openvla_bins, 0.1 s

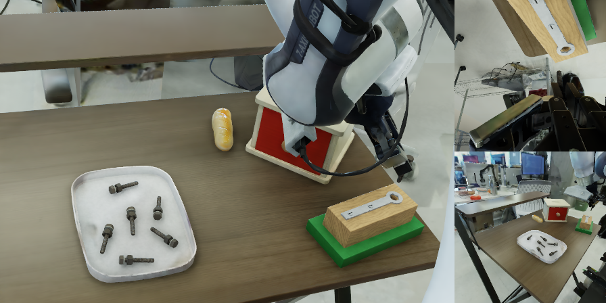R 238 15 918, 51 65 56, -2 -64 77, 13. Camera 690, 15 -76 -63

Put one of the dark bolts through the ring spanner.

128 130 130 128 129 127 0
